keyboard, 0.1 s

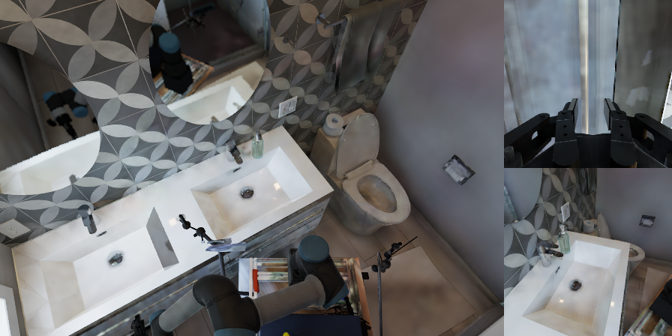R -487 1544 186, -34 53 77, -26 -85 46, 32. Camera 1472, 0 85 53, 100 0 0

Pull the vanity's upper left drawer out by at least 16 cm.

> r2 s1
